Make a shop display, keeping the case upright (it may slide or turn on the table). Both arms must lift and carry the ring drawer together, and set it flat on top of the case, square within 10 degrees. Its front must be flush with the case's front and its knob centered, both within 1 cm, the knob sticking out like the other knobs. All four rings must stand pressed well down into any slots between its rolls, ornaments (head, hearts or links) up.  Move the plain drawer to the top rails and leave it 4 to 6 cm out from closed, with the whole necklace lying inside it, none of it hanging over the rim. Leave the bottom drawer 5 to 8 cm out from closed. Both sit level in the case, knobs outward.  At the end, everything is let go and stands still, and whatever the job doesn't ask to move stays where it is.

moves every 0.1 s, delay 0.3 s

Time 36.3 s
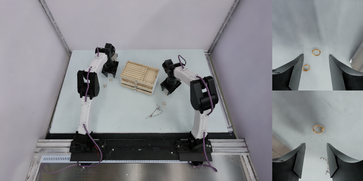C559 R548727387510599512562503422043 L450729421504598521598500482050

R510513500496524500500 L498527489492500502500
R508512498496515500500 L497526488492500502500
R507510497496509499500 L498521490493500501500
R506509496496506499500 L498511493496500501500
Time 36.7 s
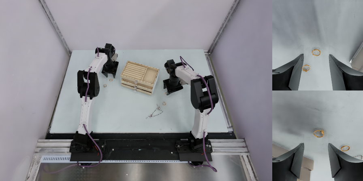C559 R549728389512599507526504403049 L450729421503598521598500482050

R506508496496505499500 L499504496
R506508495496504499500 L499504496
R506508495496504499500 L499504496
R505507495496503499500 L499504496
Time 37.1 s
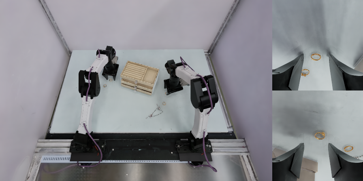C559 R550729389512599506519504402049 L450734420503599516598500482050

R504505496497502499500 L499504496
R502502497 L498504496
R501500498 L498504496
L498504496
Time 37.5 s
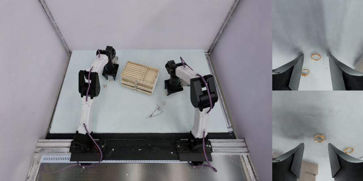C559 R551731389513599504516502401049 L450734420503599516598500482050

L499504496
L499504497
R501502501501500501500 L499502496498500500463
R502505503502500501500 L499501497498500500463
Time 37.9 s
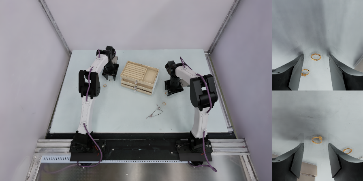C559 R551731388513599502515500401049 L450734420503599516598500482050

R502508502 L499501497498500500473
R501510501 L499501498499500501494
R499509502502499501500 L499501498499500501494
R499508503 L499501498499500501494
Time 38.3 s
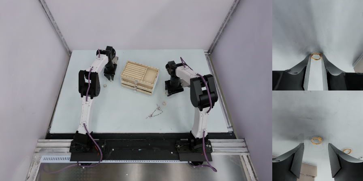C559 R552732388513599501515499401049 L450734419504599516598499482020

R498505504 L497502493497500501504
R498504504 L496501488494500502500
R498503504 L497492491496497501500
R499503503 L499481495498494501500
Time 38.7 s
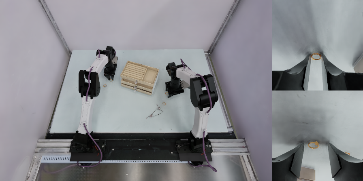C559 R553734387514599501514499401049 L450734419504599516598499482020

R499503503 L501477499500483500500
R498503503 L505472506504472499500
R498503503 L506473507506459499500
R499503503 L507475504507450499500
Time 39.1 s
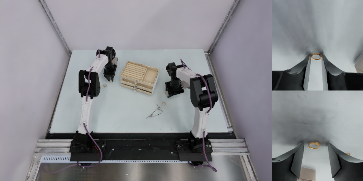C559 R553734387513599501514499401049 L450734416503599511599499483020

R499503503 L508477502507444500500
R499503503 L508476500507442500500
R499503503 L510474503510445500490
R499503503 L511475503510449500490
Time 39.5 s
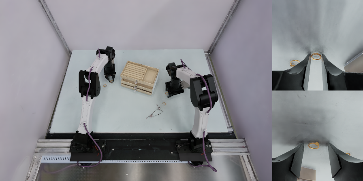C559 R553734387513599501514499401049 L451734414499600508599500517020

R499503503 L511478505511461500504
R499503503 L511481508511471500500
R499503503 L508488509510482500500
R499503503 L506495508508489501500
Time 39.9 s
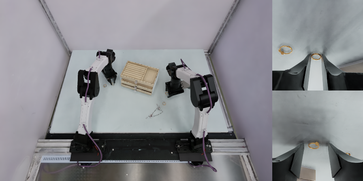C559 R553734387513599501514499401049 L452734410493600504582503557020

R499503503 L505497508507494501500
R499503503 L505498508506496501500
R499503503 L505498508506498501500
R499503503 L505498508505498501500
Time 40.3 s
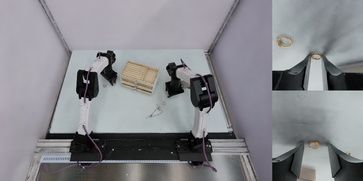C559 R553734387513599501514499401049 L453734409491600505567502574020

R499503503 L504498507505499501519
R499503503 L505498507505499501519
R499503503 L503498502502499502515
R499503503 L502498498500499502500
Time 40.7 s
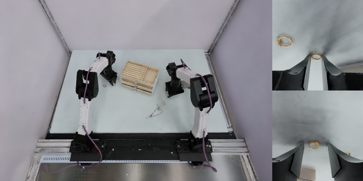C559 R553734387513599501514499401049 L453734409491599505566502575021

R499503503 L505488495498501500500
R499503503 L509477493496503498500
R499503503 L507472497495508495500
R499503503 L504467504495513492500
R499503503 L500474513498520492500
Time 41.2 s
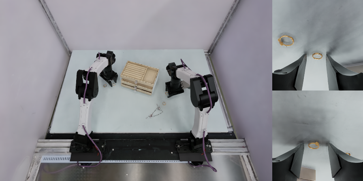C559 R553734387513599501514499401049 L453734408491599504566503575038

R499503503 L497484516499525493500
R499503503 L496494513500524495500
R499503503 L497499511501521497500
R499503503 L497500503500515498500
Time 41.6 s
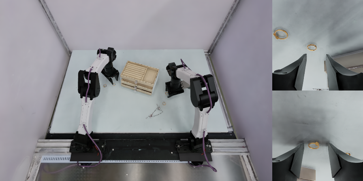C559 R553734387513599501514499401049 L456729410496600503574501567038

R499503503 L498499501500510498500
R499503503 L499494501501506498500
R499503503 L499492502501504498500
R499503503 L499492503501503498500
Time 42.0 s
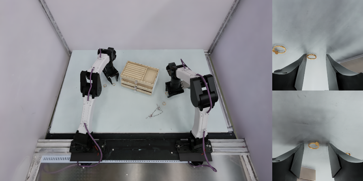C559 R553734387513599501514499401049 L455734412498600500585502553038

R499503503 L499492503502502498500
R499503503 L500491503502501498500
R499503503 L500490504502501498500
R499503503 L500490504502501498500
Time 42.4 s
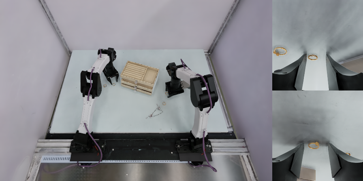C559 R553734387513599501514499401049 L454734412498600500587502550038

R499503503 L499490504
R499503503 L499490504
R499503503 L498492503
R499503503 L499493502
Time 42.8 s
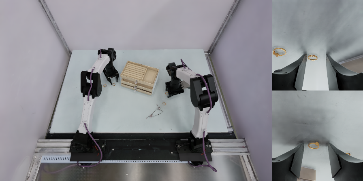C559 R553734387513599501514499401049 L455734412499600499587501549038

R499503503 L500496500
R499503503 L500497500
R499503503 L501497500
R499503503 L501498501
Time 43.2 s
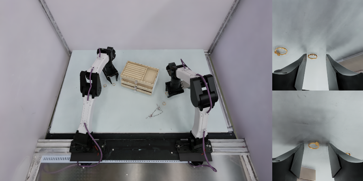C559 R553734387513599501514499401049 L454733413500600501587500549038

R499503503
R499503503
R499503503
R499503503
